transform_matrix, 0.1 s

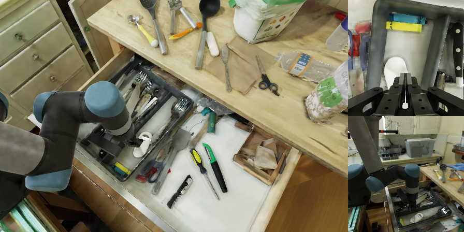R 335 -172 -87, 1 0 -100, -20 98 0, 1. Camera 232 -451 612, 35 29 -89, 64 -76 1
matrix: -0.980 -0.198 0.014 0.335 -0.198 0.980 0.002 -0.172 -0.014 0.000 -1.000 -0.087; gripper: 0.001

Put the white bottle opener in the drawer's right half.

matrix: -0.972 -0.231 0.033 0.345 -0.231 0.973 0.006 -0.176 -0.033 -0.002 -0.999 -0.108; gripper: 0.000
